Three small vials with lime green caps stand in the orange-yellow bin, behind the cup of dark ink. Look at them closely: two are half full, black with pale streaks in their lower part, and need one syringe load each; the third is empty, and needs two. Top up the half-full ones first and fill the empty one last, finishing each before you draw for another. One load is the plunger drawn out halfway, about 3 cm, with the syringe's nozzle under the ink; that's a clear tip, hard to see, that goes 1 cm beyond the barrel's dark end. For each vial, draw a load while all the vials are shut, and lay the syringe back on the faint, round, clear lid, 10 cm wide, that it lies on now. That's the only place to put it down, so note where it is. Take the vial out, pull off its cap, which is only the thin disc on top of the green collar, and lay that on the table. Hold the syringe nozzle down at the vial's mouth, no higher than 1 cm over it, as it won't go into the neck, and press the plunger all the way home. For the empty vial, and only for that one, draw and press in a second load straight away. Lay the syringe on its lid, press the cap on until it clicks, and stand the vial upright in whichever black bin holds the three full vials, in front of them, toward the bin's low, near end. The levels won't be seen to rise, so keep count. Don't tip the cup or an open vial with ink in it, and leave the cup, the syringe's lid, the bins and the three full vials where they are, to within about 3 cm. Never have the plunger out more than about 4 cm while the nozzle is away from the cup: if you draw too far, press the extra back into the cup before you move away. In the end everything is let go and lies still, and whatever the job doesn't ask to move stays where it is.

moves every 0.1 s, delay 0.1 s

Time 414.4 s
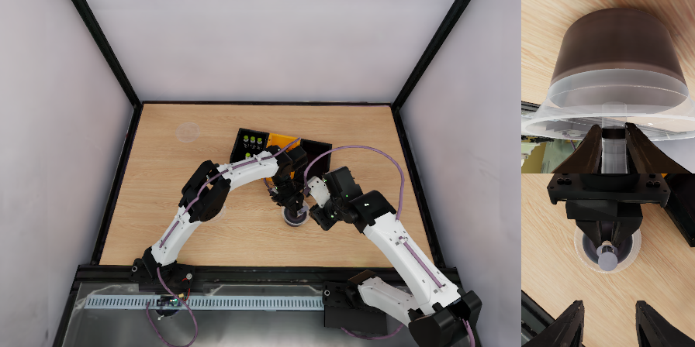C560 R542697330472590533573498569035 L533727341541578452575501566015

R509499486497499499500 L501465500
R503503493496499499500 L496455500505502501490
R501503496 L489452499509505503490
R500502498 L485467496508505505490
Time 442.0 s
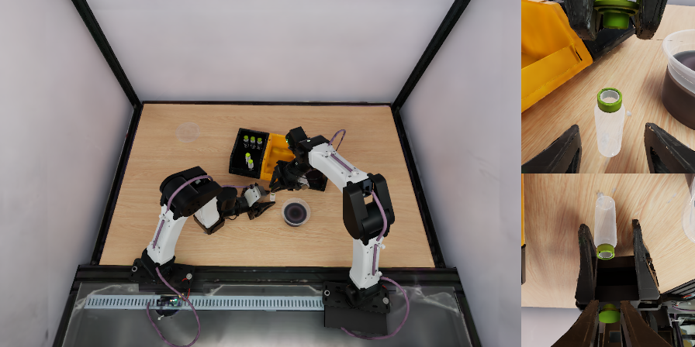C560 R509718359443581485527500404014 L511733358590526536537500407041

L469466492496491503500
L464483490491485507500
L460496492487480509500
R496501496502495499490 L458509492484476511500
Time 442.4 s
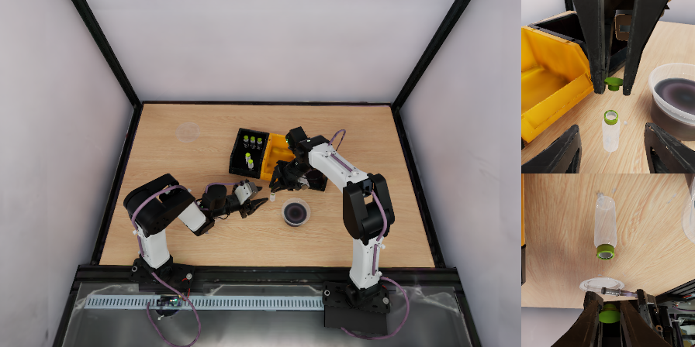C560 R509718359443581485527500404014 L503720356587525542543500410041

R492501492503491497490 L456517490482475513500
R487501486504485496490 L455518489481474513500
R482500483505480495490 L453518489481473514500
R479497480506477494490 L451521489481472514500
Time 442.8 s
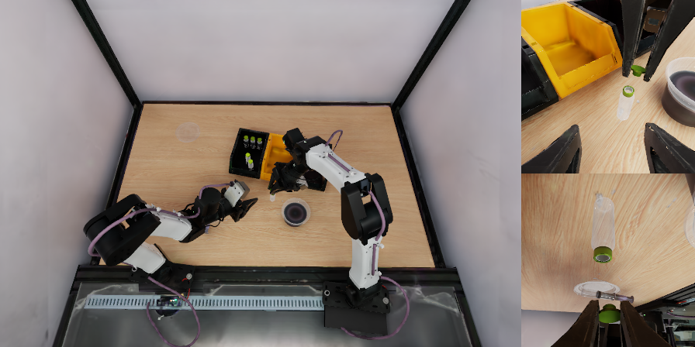C560 R508719357447583483533502406014 L493718354575536555561493421041

R480496479507475494490 L449526488480472515500
R482496477507474493490 L446529487480472516500
R483497477507474493490 L445528487480472517500
R484497476507474492490 L446522487481472516500
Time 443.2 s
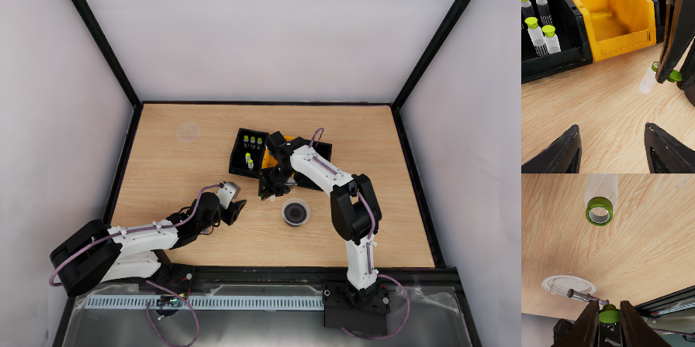C560 R500720351456587477555506416014 L482719351557551564578489439041

R484498476507474492490 L449516489482471515500
R486500478507474492490 L449512489484471514500
R488502481507473492490 L448512487484471514500
R494509486506473491490 L446511486484472514500
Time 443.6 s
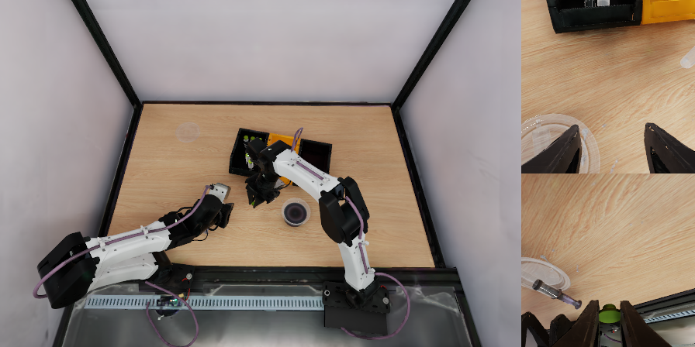C560 R493720344468591474574507433014 L471722348535567566592491461041

R498514490506473491490 L446509485485472514500
R503520494507474491490 L458506489489479511500
R506523496507473491490 L469505492494485509500
R506521499507475493490 L478504495497491506500
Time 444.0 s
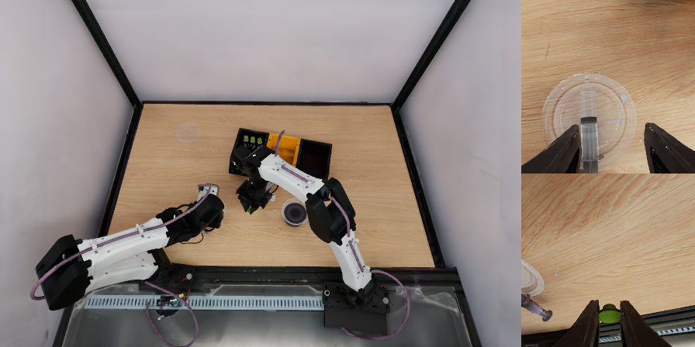C560 R491726341481594472588504453014 L461723345515578561598495482041

R505519500506478494490 L485502497499494505500
R503515501505484496490 L488500499500496504500
R501513502504490498490 L490499500501497503500
R500512503503494499490 L493498501501497502500
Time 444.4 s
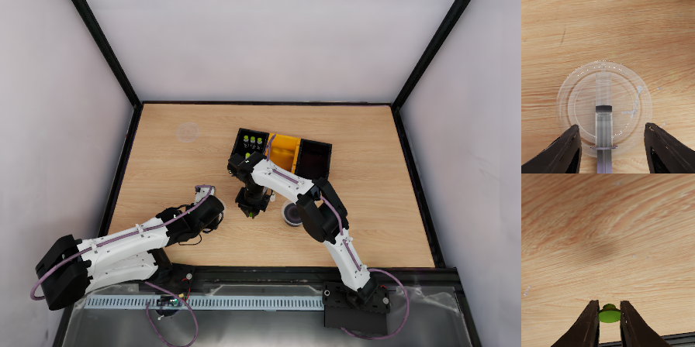C560 R492733340491596474595500470014 L458724343510580560599498486041

R500513502502496500490 L496497501
R501513500501497499490 L498498501
R501510499
R501509500
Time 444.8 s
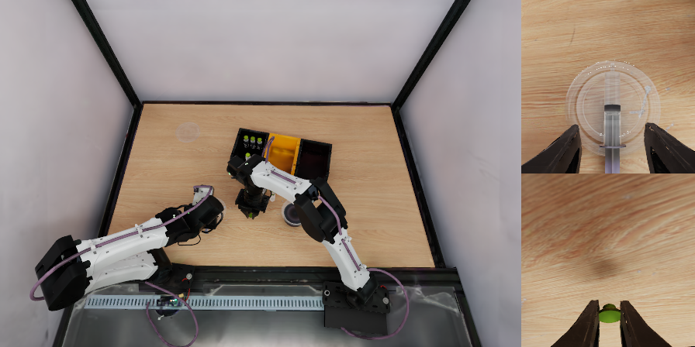C560 R492737341492596475596501472014 L457724343507579561599500488041

R501509500
R502510499
R501510499
R501508499
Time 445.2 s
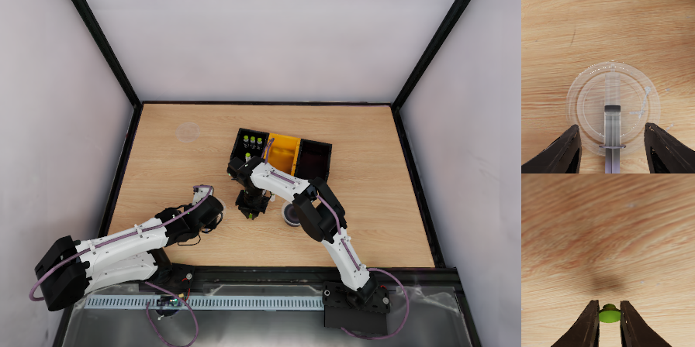C560 R492739341492596475596501473014 L457724343507579561599500488041

R501505499
R501503499
R502502498
R502501498
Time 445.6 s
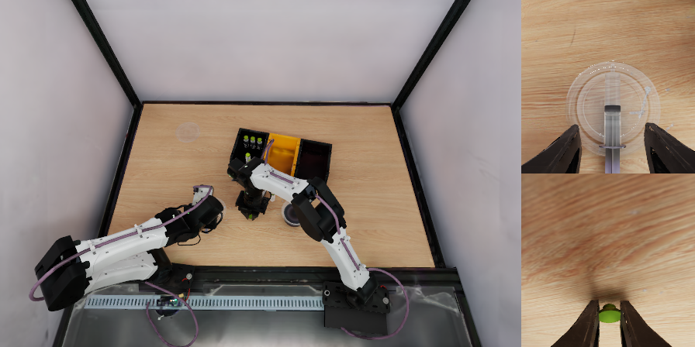C560 R492740341491597475596502473014 L457724343507579561599500488041

R502501498
R501500498
hold
hold
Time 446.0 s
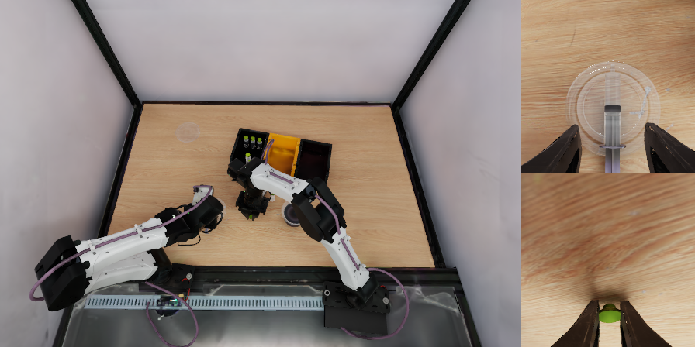C560 R492740341492597475596501473014 L457724343507579561599500488041

hold
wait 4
R501500499500499499520
R501500499500499499520
R501500499500499499518
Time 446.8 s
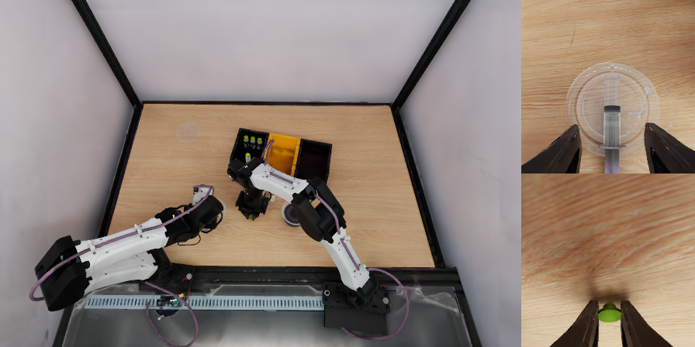C560 R492740341492597475597502474032 L457724344507579561599500488041

R502500499
R502500499
R502500499
R502500499
R501494501501500500500 L501507504
R499487502502500502500 L501512508500501501500
